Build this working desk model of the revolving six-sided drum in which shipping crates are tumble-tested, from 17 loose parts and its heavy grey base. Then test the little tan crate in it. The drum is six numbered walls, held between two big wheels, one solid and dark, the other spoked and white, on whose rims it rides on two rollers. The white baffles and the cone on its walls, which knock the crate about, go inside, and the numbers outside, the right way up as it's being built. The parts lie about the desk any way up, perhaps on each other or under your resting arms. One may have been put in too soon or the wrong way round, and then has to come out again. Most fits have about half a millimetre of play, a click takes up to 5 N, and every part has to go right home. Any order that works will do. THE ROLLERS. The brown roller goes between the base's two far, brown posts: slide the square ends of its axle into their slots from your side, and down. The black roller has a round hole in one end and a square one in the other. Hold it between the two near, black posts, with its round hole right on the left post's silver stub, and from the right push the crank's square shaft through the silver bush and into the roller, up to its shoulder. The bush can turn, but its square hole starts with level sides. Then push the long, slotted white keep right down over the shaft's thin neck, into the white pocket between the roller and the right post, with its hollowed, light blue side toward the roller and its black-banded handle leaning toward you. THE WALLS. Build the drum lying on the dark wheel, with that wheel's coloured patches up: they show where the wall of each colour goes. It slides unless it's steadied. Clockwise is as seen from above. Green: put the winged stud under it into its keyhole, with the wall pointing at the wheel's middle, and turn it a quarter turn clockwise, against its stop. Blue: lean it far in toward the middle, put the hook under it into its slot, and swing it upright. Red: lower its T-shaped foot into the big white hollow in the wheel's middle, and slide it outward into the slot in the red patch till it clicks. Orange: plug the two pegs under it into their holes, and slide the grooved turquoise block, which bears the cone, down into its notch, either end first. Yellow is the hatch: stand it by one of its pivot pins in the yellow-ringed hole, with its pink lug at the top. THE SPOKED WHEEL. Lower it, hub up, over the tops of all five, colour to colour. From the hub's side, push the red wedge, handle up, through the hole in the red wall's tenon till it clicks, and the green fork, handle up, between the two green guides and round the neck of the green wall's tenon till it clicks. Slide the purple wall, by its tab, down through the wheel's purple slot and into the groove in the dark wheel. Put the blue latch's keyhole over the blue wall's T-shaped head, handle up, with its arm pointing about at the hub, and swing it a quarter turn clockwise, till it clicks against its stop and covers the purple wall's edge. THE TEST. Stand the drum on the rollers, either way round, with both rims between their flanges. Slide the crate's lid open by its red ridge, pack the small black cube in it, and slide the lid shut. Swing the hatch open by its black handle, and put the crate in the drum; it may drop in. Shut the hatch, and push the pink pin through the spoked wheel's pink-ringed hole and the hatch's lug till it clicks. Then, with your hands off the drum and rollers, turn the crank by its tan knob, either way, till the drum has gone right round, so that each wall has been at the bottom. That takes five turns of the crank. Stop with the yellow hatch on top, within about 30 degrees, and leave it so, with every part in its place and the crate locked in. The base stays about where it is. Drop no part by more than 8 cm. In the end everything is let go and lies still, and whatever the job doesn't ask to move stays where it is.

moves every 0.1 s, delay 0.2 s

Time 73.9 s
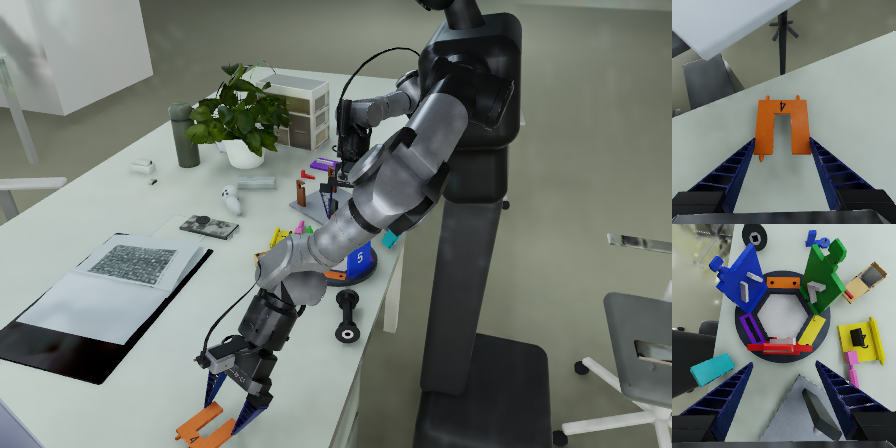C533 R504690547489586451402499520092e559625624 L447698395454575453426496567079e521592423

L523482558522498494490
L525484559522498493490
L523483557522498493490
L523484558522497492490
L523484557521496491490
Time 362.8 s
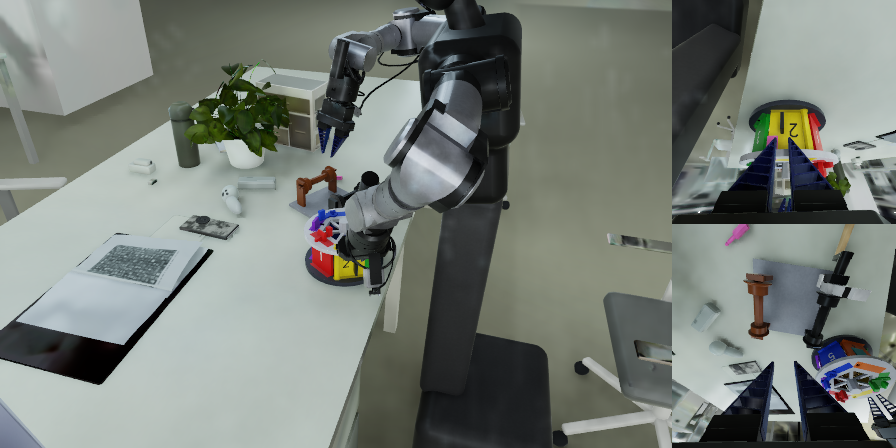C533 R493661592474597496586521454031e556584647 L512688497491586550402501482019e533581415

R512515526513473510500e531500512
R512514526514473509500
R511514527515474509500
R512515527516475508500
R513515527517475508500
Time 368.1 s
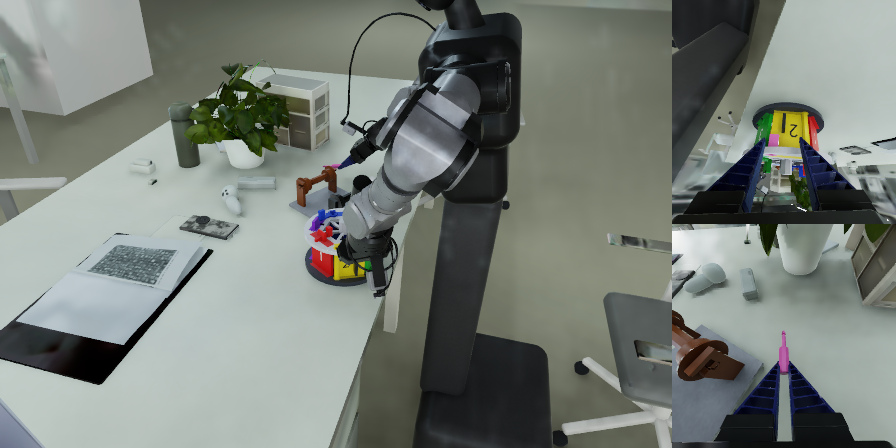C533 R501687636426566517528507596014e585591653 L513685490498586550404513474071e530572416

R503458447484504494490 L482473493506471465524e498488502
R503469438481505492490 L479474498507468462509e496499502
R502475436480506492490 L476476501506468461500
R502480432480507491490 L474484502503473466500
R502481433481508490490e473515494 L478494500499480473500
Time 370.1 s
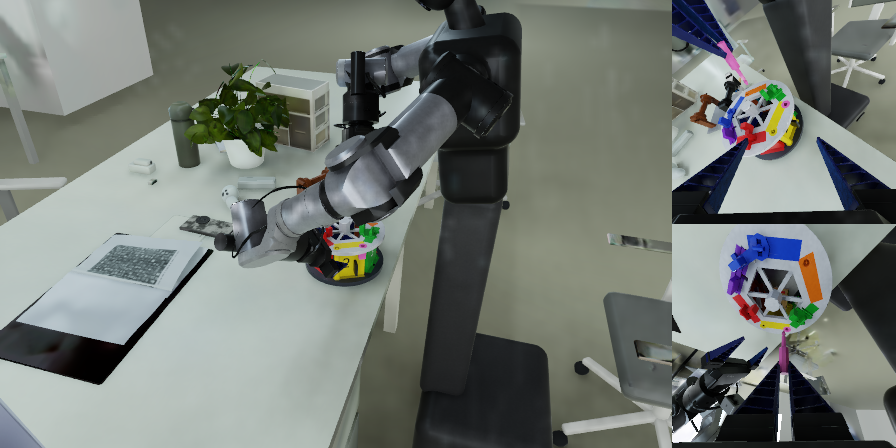C533 R514653511501588453597511521013e532606611 L498674493558551563552537423102e510597433

R502524485499503494490
R500511495
R501504498
hold
hold
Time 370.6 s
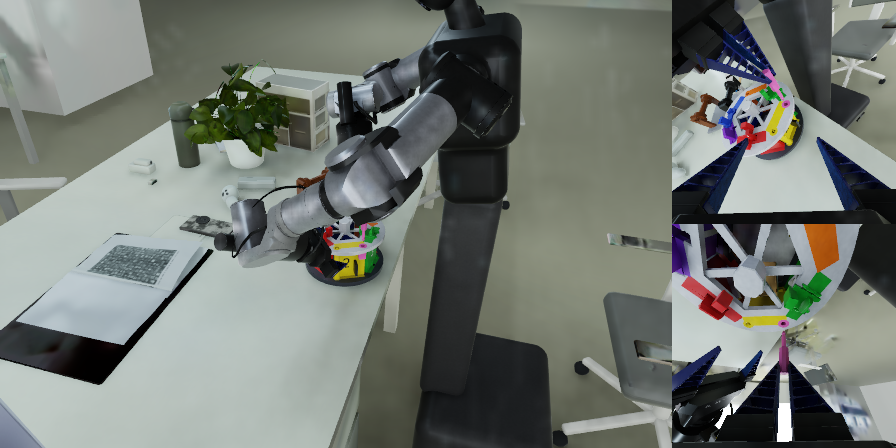C533 R515664503508587451599500516013e532613603 L498674493558551564552537423102e510597433

R500503500
R500506500
R501507501
R500505500
R500504500
R500505500e498496503
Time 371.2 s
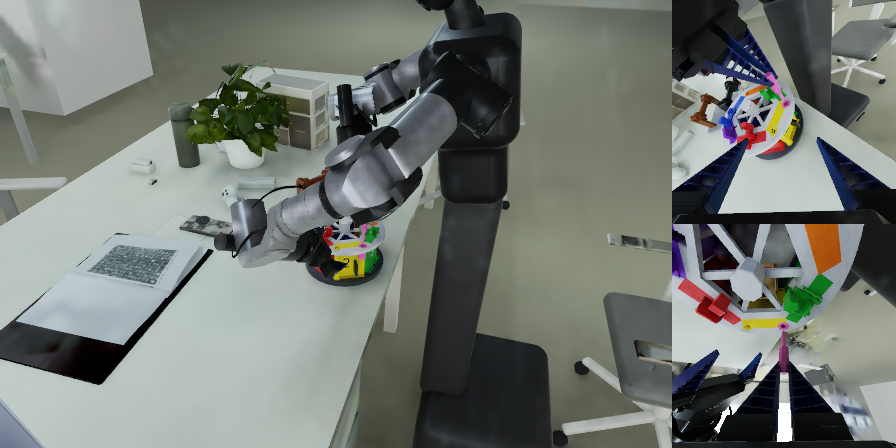C533 R515666504508587451599500516013e533613603 L498674493558551564552537423102e510597433

R500505500e498495503
R499505502
R500504501
R500504501
R499505501
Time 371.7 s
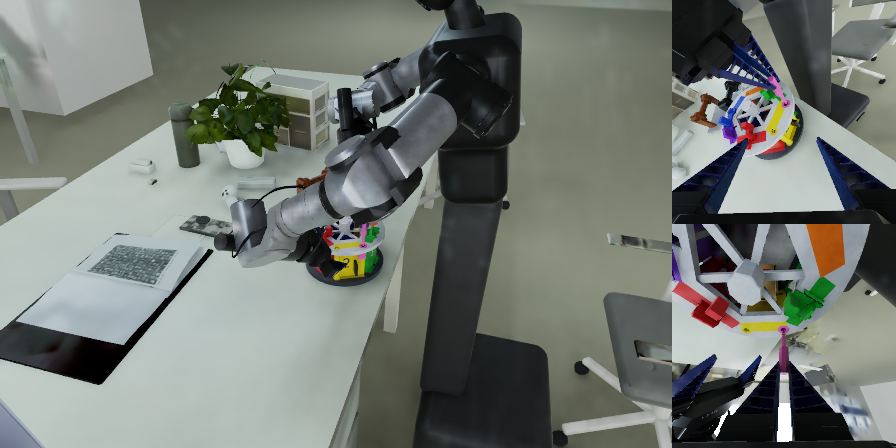C533 R516667503508587450599500516013e532613603 L498674493558551564552537423102e510597433

R499505501
R500505500
R500504500e497495502
R500503500e497494502
R500504501
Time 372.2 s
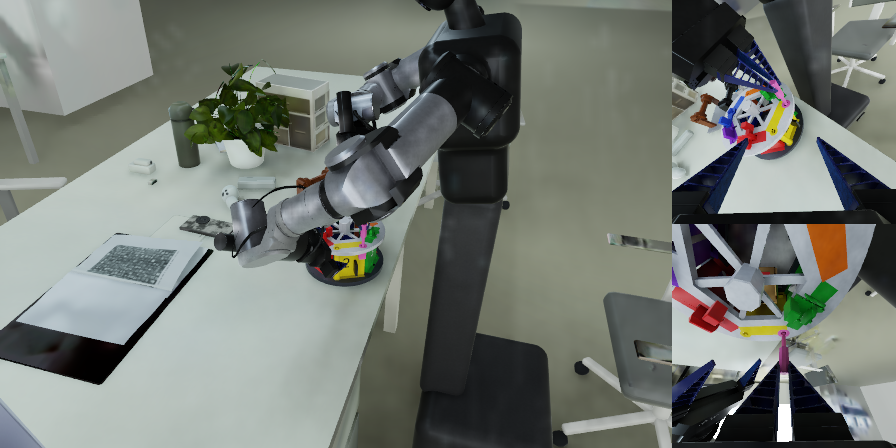C533 R515669503508586450599500516014e533613603 L498674493558551564552537423102e510597433

R500504500
R500504500
R500503500
R500502500
hold
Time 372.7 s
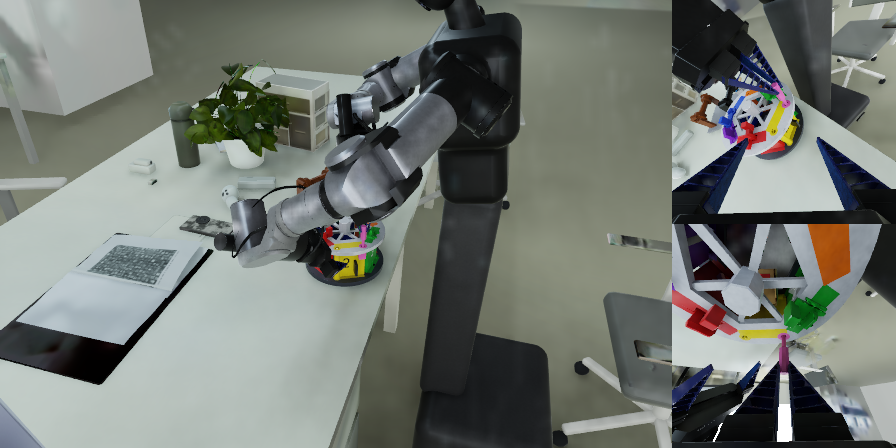C533 R515671504508587451599500516013e532612604 L498674493558551564552537423102e510597433

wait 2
R500503500
R500505500
R500505500
R500504499
R500504499
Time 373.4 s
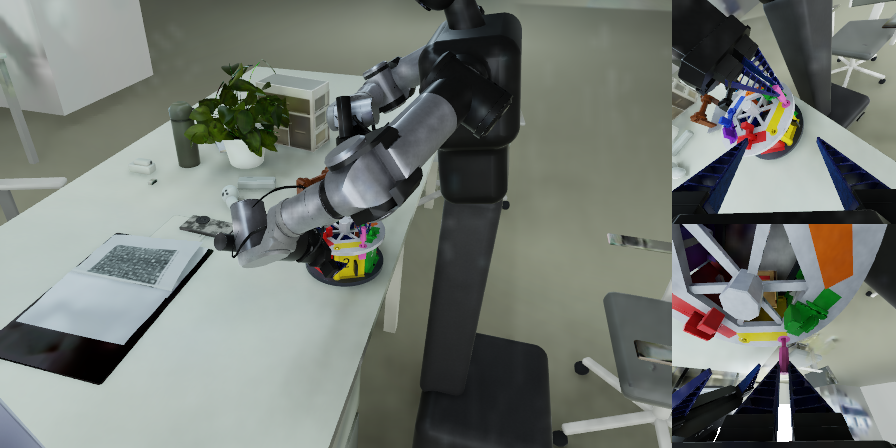C533 R515672504508587451599500516013e533613604 L498674493558551564552537423102e510597433

R500504500
R500503500
R500503500
R500504500e498496501
R500504500e497495501
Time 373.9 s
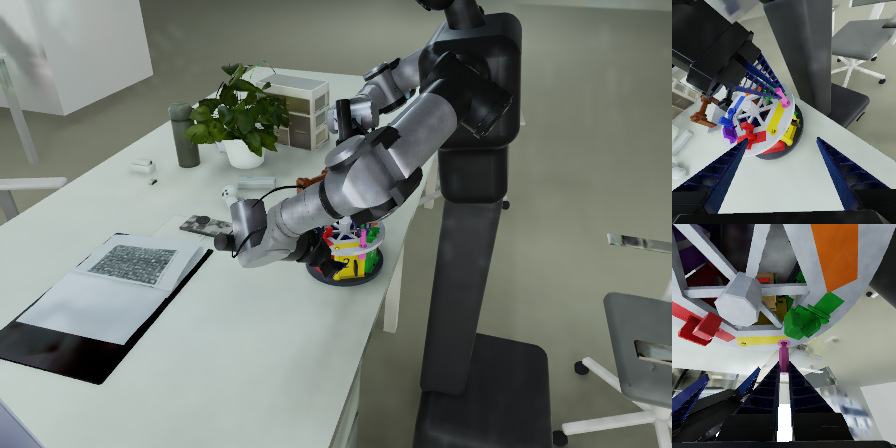C533 R515674504508587451599500516013e533613604 L498674493558551564552537423102e510597433

R500503501
R500503500
R500504500
R500505500
R500504500
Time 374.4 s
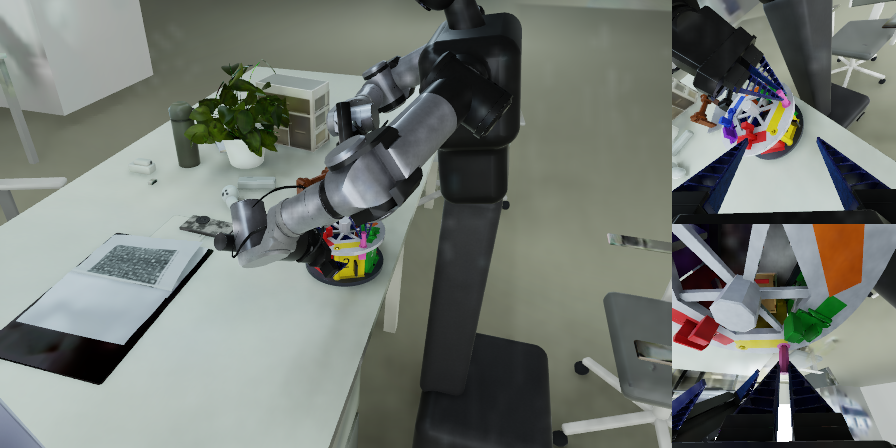C533 R515676504508587451599500516013e532613604 L498674493558551564552537423102e510597433

R500502500
R500502501
R500502501
R500502500
R500502500
R500502501
R500502501
R500502501
R500502501
R500502501
R500502501
R500502501
R500502501
R500502501500500500515
R500502501500500500515
R500502501500500499512
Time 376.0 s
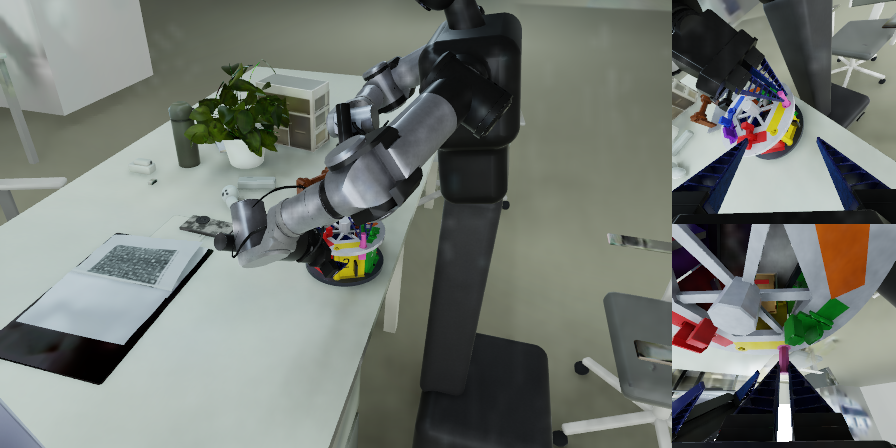C533 R515676503508586450599501516015e533613604 L498674493558551564552537423102e510597433

hold
hold
hold
hold
R499489505
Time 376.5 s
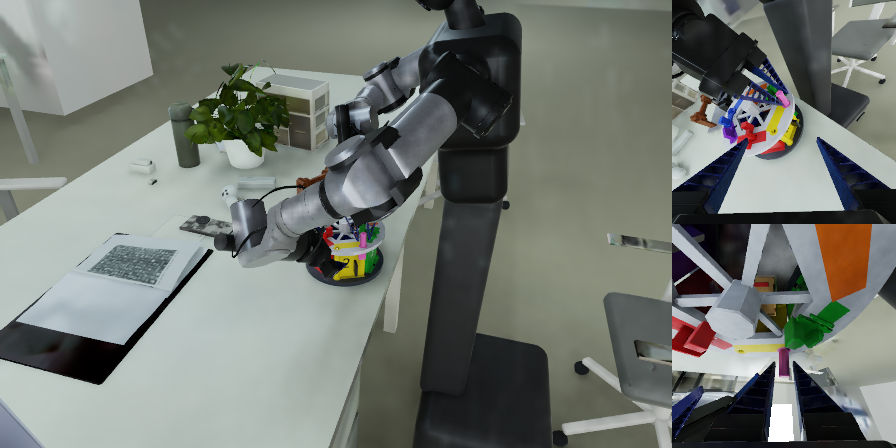C533 R515677504508586450599500516027e532612604 L498674493558551564552537423102e510597433

R498480511
R494478514504506499500
R494481514508512496500
R492484514511518494519
R489487516514523493519
R489490515516525493511
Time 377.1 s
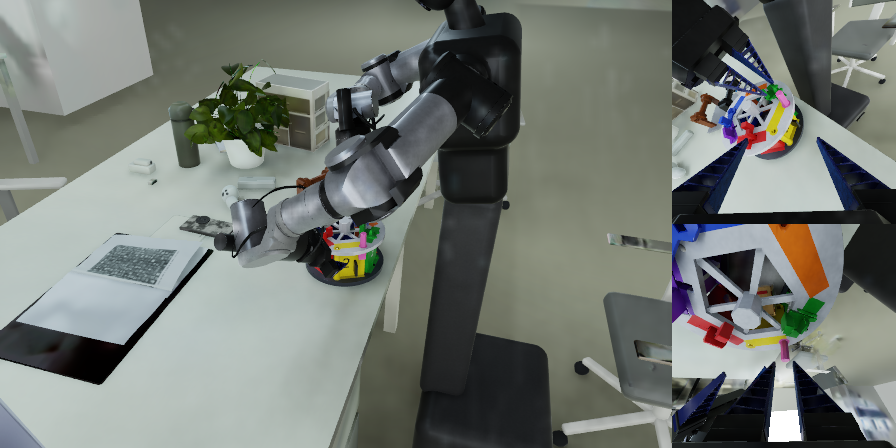C533 R513668511506591458600492498035e530607605 L498674493558551564552537423102e510597433

R489492514516526494500
R487499515516527496500
R487504516516527497500
R489512517516528498500
R489517517516529499500
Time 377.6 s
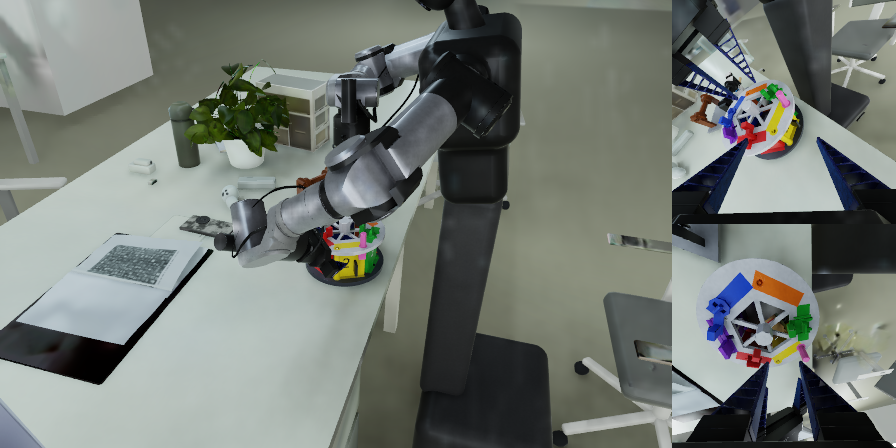C533 R507666519502599484584489447045e524600598 L498674493558551564552537423102e510597433

R493514512511520500500
R495509507507511500500e495489490
R497505504504504500500e496489495
R498501502
hold
